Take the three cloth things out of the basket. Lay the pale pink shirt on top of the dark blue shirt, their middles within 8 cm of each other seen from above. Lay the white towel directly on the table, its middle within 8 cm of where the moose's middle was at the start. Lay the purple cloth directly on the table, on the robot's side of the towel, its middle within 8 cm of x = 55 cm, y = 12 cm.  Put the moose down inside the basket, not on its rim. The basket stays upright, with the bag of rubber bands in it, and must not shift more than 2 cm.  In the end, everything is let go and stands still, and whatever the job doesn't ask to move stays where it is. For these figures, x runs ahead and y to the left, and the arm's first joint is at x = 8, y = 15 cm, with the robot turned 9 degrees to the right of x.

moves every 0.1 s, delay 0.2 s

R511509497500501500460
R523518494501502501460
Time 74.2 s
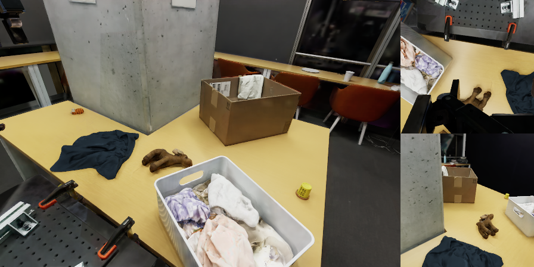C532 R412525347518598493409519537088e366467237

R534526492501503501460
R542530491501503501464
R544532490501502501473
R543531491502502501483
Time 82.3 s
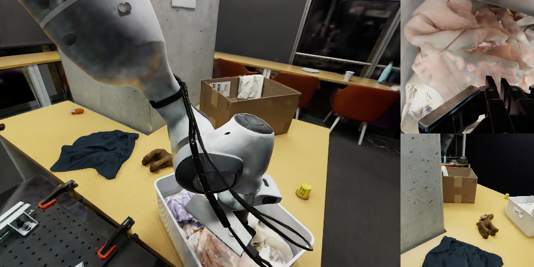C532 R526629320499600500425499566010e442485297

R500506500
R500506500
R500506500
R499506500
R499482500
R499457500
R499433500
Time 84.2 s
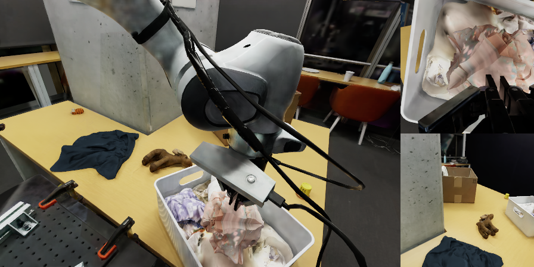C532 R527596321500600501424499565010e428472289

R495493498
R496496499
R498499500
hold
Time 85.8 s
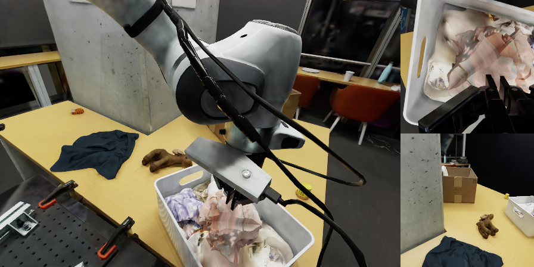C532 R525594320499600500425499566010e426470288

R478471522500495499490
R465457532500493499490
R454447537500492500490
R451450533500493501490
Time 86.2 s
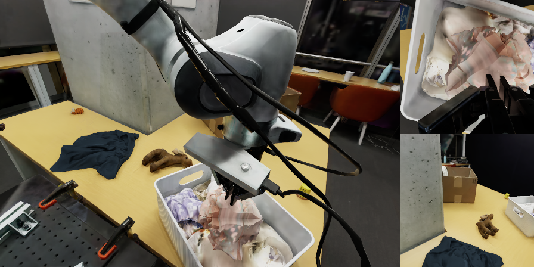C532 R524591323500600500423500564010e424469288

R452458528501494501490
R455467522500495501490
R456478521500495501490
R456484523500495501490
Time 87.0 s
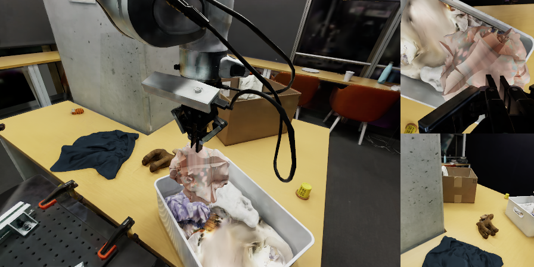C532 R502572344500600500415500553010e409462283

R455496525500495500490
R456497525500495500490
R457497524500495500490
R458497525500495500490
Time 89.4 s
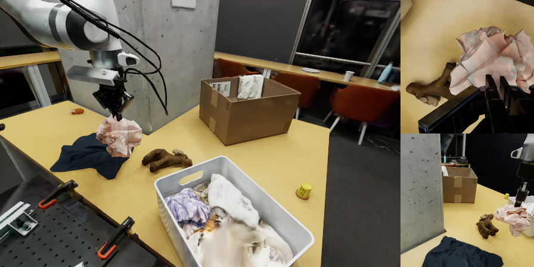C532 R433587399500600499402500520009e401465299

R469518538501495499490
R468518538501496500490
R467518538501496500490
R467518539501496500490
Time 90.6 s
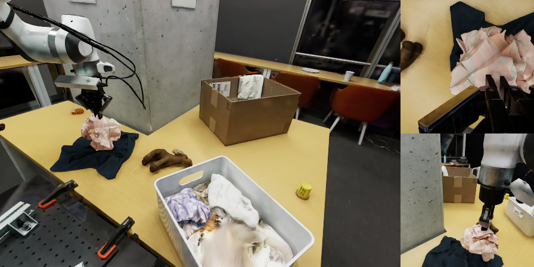C532 R402602426500600500400500503009e399479321

R473532532
R475535531
R477537530
R485528524
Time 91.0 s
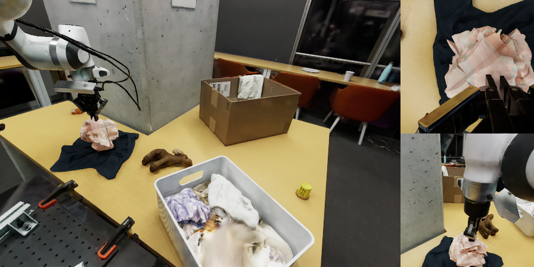C532 R393610434500600500400500499009e398487329

R488527522
R491525520
R492524519
R492522518
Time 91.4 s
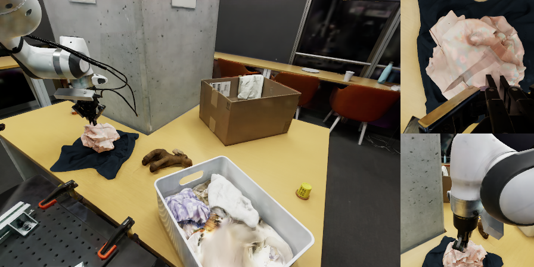C532 R389618438500600499400500499009e397494335

R493520516
R494516514
R496513513
R498512510
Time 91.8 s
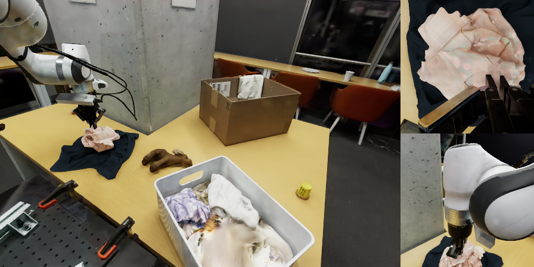C532 R386624441499600498400499499009e396499339

R499511509
R500512507
R501512506
R501510505501501499531
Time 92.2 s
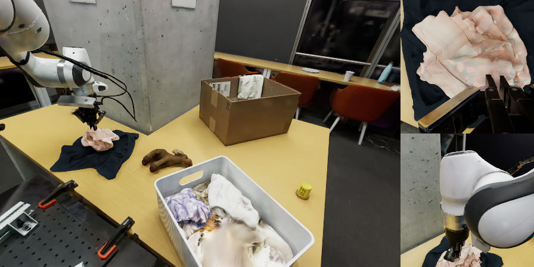C532 R385627443499600499400499499009e395502340

R501507505501501499531
R500504505501501499530
R500503505501500499521
R500503505501500499512
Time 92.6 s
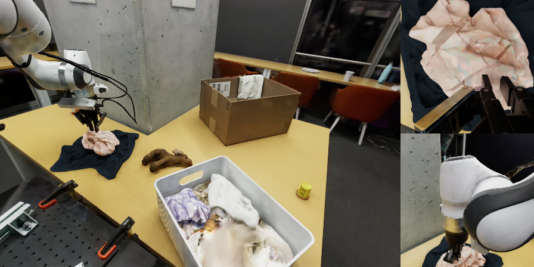C532 R385629443499600498400499499023e395503341

R500503504
R500503503
R500502501
hold
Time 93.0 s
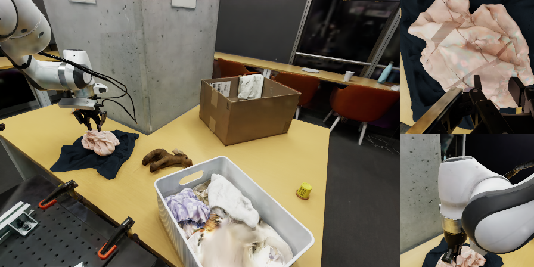C532 R385629444500600499400500499040e395504341

hold
hold
hold
hold
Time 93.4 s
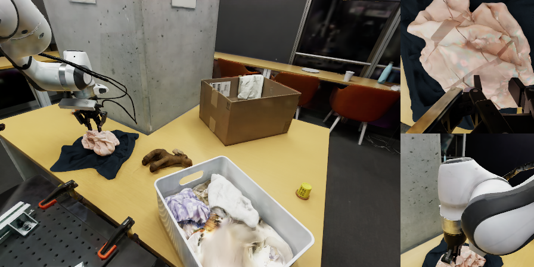C532 R385630444500600499400500499040e395504341

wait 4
R503475497
R506452494
R517448484
R526452471
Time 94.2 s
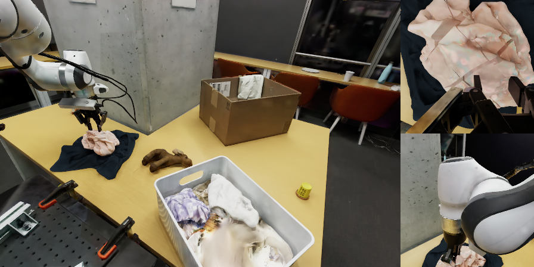C532 R386627445501600501400501499040e395502340

R531464459497500502500
R534478452496499502500
R533487449497499503500
R531491450498498503500
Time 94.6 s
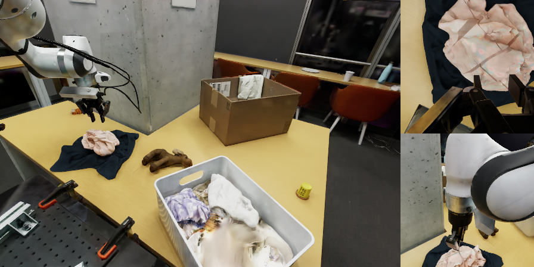C532 R394616443503600502400503501040e397495336

R529492452499498504500
R528491453499498504500
R528490454499498504500
R528489455500498503500
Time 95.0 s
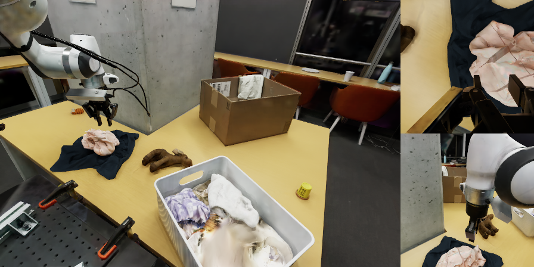C532 R407614431503600500400503501040e402487329

R528489455500498503500
R528489456500499503500
R528489456500499503500
R529489456501499503500
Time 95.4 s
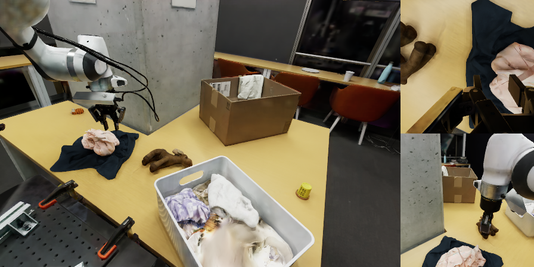C532 R417613422502600499400502501040e405482324

R529490457501498503500
R530490457501498503500
R530490457501498502500
R530490458
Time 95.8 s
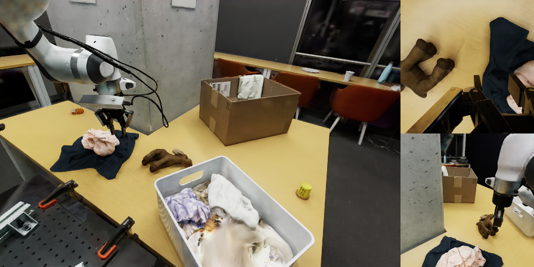C532 R428611412502600499400502501040e408478318

R529490459
R529490459
R529490460501499503500
R529491460501499503500
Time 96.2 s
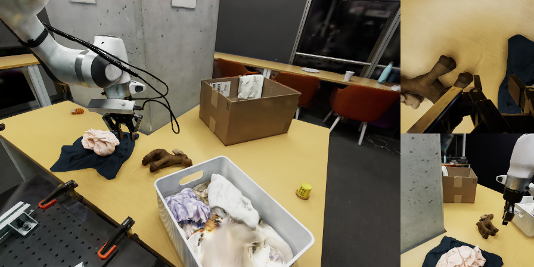C532 R441610401502600499400502501040e410474311

R530491460
R529491461
R529492462
R529492462
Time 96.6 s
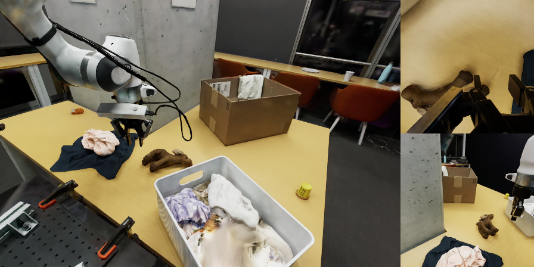C532 R452609391501600499400501502040e412471306

R528492463
R529494463
R529495463
R529496463
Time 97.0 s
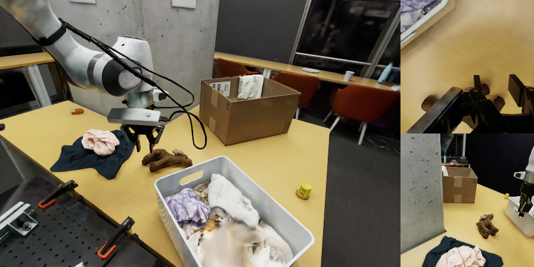C532 R462608382501600498400501502040e414470302

R529498464
R529500464
R528501465
R527505466502498501500
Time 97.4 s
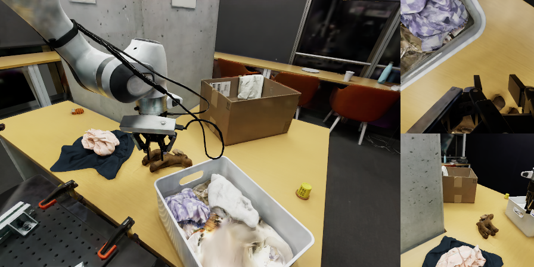C532 R475608371501600498400501502040e417469299

R527509467502498501500
R527512469502498501500
R528517470502498502500
R527520472502498502500
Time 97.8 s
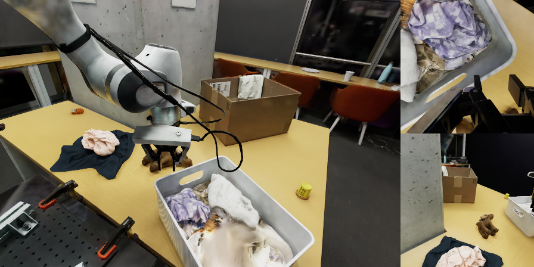C532 R485609360501600498400501501040e420470296

R525521476502499502500
R521518483
R518515488
R515512492502498502500
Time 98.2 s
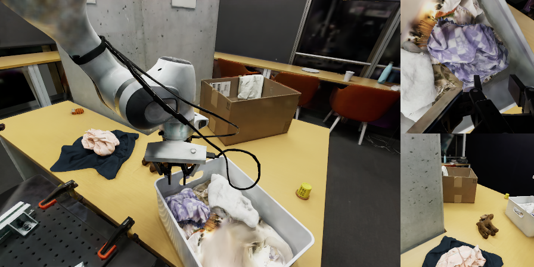C532 R492614352501600498400501501040e424471296

R513510494502498502500
R512508495
R510507496
R509507496
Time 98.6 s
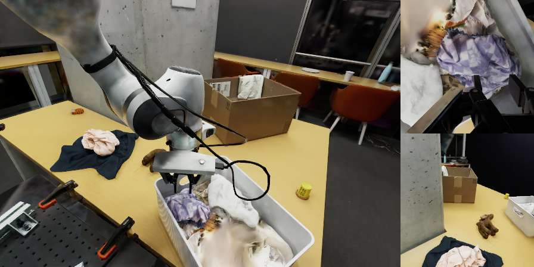C532 R497617348501600498400501501040e427473296

R508507496
R508507496
R508506497
R506505499
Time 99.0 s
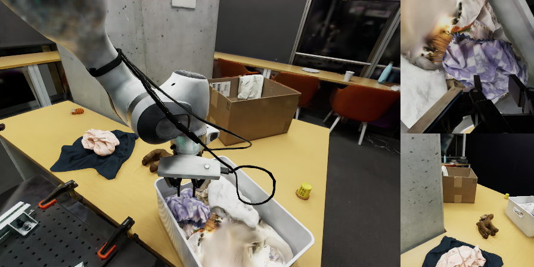C532 R499618346500600498400500501040e429474296

R504504500
R502503501
R501503502
R501502502
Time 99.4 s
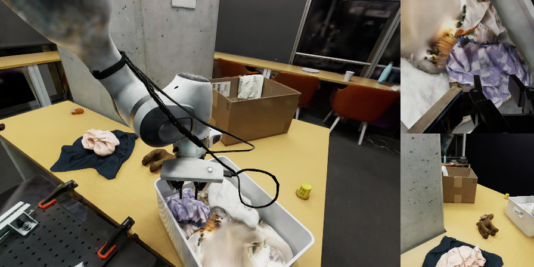C532 R500619345500600498400500501040e430475296

R501502502
R501502501
R501502501
hold
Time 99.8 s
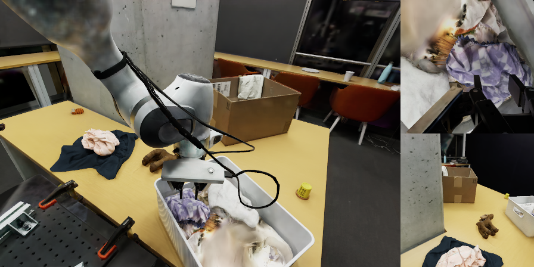C532 R501619345500600499400500500040e430475296

R499500502
R498500502
R498499502
hold
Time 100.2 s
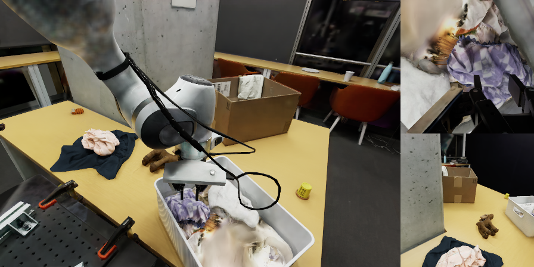C532 R501620346499600500400499500040e431476296

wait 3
R500512500
R501524501
R500532501
R500536501
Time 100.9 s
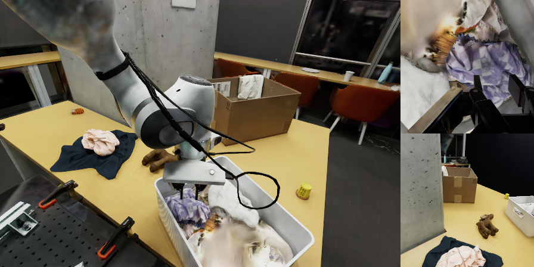C532 R501621346499600500400499499040e432477296

R501530501
R503523502
R503515502
R503511501
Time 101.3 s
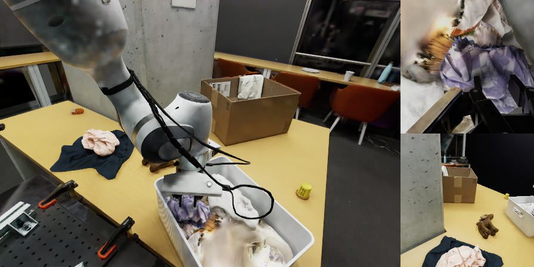C532 R500630346499600500400499499040e435480298

R502511501
R502510500
R502510500499500499460
R502510500499500499460
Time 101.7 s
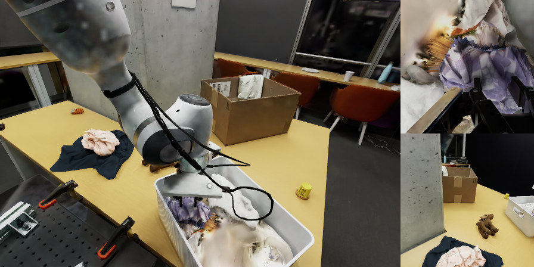C532 R500630346499600500400499499040e436481299

R501510500499500499463
R500511499499500500472
R499511498499500500482
R499511498499500500489
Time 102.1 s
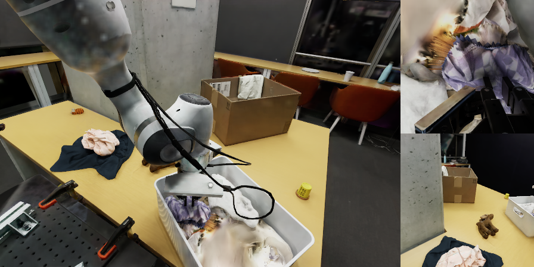C532 R501630347500600501400500499014e436481299

R499511498499500500490
R499510498499500500490
R499509498
R499509498
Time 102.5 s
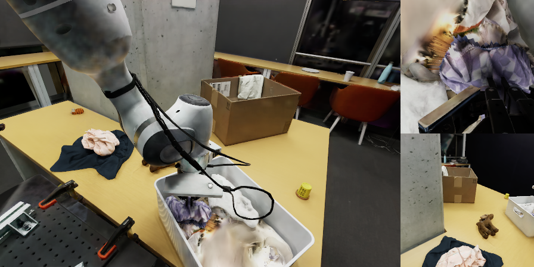C532 R501631347500600501400500499010e436481299

R499509498
R499509498
R501484499
R503460500
R504437501
R503418500
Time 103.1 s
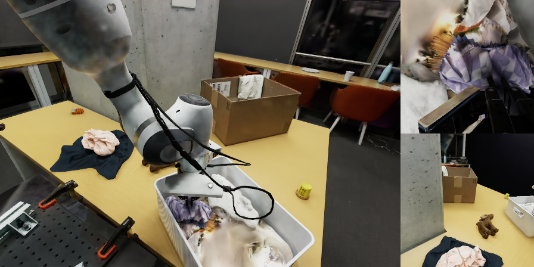C532 R502629347500600501400500499010e435480298

R500431499
R495451496
R492475494
R490490493
